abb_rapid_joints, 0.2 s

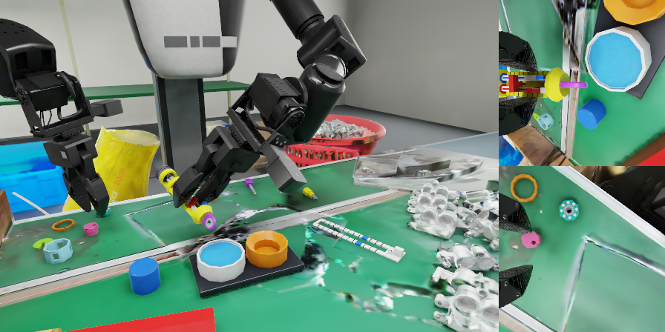R joints 37 -70 12 -132 40 9 61, 170 -282 59, -2 13 -99, 82 57 5, 43. L joints -45 13 -64 -65 162 35 69, 327 -118 109, -35 -55 -76, 38 -83 42, 33. Camera 835 -222 366, -85 39 -34, 42 91 -2
T_ROB_R: MoveAbsJ [36.6,-69.9,11.7,-132.4,40.2,9.1,61.3], vmax, fine, tool0;
T_ROB_R: g_MoveTo 42.8;
T_ROB_L: MoveAbsJ [-45.0,13.4,-63.9,-64.7,161.6,35.1,69.0], vmax, fine, tool0;
T_ROB_L: g_MoveTo 32.7;

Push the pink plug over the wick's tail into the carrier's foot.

T_ROB_R: MoveAbsJ [37.4,-70.3,10.6,-132.0,38.6,9.2,61.3], vmax, fine, tool0;
T_ROB_R: g_MoveTo 43.2;
T_ROB_L: g_MoveTo 16.6;
